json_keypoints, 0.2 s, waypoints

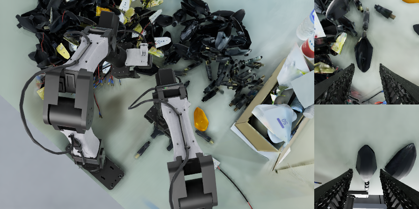R 219 113 21, -22 1 -98, 0 -100 -1, 62. L 313 296 42, 30 -40 -86, -79 -61 1, 56. Camera 77 6 1052, 18 15 -97, 65 -76 0
{"right": {"points": [245.5, 111.7, 138.4, 219.3, 153.7, 21.6, 219.3, 71.4, 21.1]}, "left": {"points": [276.5, 344.7, 145.6, 282.2, 273.1, 42.2, 342.9, 319.5, 41.6]}}

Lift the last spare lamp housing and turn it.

{"right": {"points": [245.3, 111.5, 138.5, 219.3, 154.2, 21.7, 219.4, 70.9, 21.0]}, "left": {"points": [281.9, 341.6, 135.6, 289.7, 272.1, 30.9, 349.8, 318.9, 32.0]}}
